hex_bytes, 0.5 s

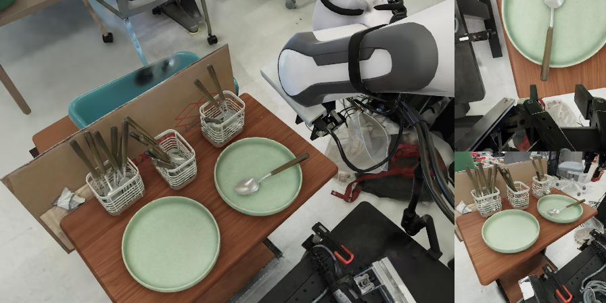R 170 644 484, -2 100 -2, -53 0 85, 46. Camera 822, 0 84 55, 100 0 0

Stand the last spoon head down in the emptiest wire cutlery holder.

75B7DD9897F38DB8F57C1
